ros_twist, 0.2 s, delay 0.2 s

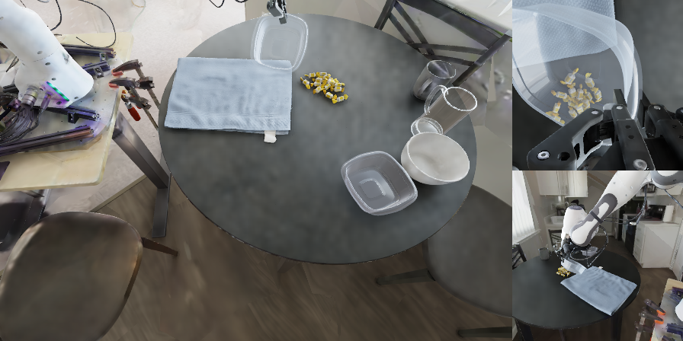R 710 107 191, 37 -1 -93, 31 94 12, 16. Camera 559 -665 659, 4 45 -89, 100 -8 1

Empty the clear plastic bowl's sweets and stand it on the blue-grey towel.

twist: {linear: {x: -0.100, y: -0.016, z: -0.062}, angular: {x: -0.47, y: 0.12, z: 0.02}}
gripper: {position: 0.000}
